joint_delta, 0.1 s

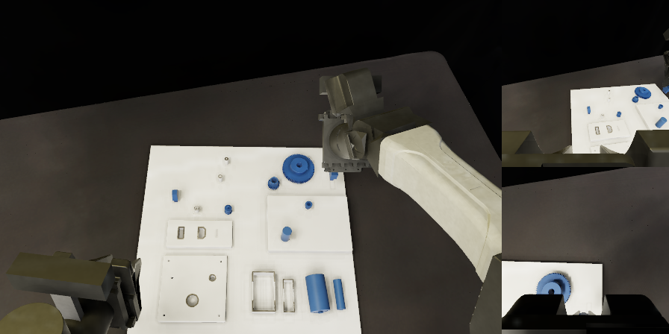R joints 4 111 84 -35 9 15, 439 -230 73, 48 -12 -87, -23 -97 0, 9. L joints -17 57 37 -2 5 0, 317 137 176, 86 -35 -38, -37 -93 3, 37. Camera 141 20 744, 44 -14 -89, -25 -97 3

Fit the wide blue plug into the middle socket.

R570485551415559616491 L457511421647518497495
